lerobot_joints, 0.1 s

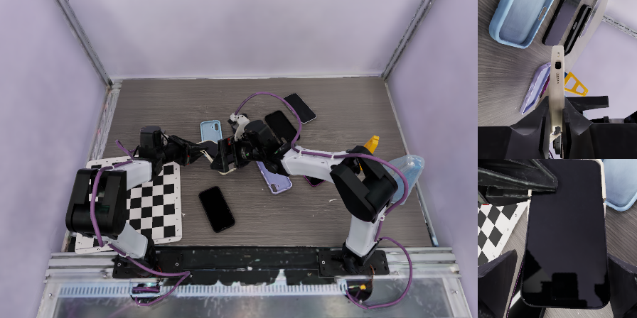R joints 44 105 62 11 -18 24, 308 79 98, 37 78 -51, 61 -62 -50, 90. L joints -5 91 38 15 35 -81, 356 148 95, 59 -63 -51, 53 -18 83, 10. Camera -162 16 953, 48 1 -87, -1 -100 -2
{"right_j1.pos": 43.7, "right_j2.pos": 105.3, "right_j3.pos": 62.3, "right_j4.pos": 10.6, "right_j5.pos": -17.9, "right_j6.pos": 24.0, "right_grip.pos": 100, "left_j1.pos": -4.7, "left_j2.pos": 91.5, "left_j3.pos": 37.6, "left_j4.pos": 15.5, "left_j5.pos": 34.9, "left_j6.pos": -81.0, "left_grip.pos": 12}

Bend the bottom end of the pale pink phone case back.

{"right_j1.pos": 40.8, "right_j2.pos": 103.7, "right_j3.pos": 66.6, "right_j4.pos": 1.4, "right_j5.pos": -20.2, "right_j6.pos": 23.2, "right_grip.pos": 100, "left_j1.pos": -4.7, "left_j2.pos": 91.5, "left_j3.pos": 37.5, "left_j4.pos": 14.9, "left_j5.pos": 34.3, "left_j6.pos": -80.8, "left_grip.pos": 0}
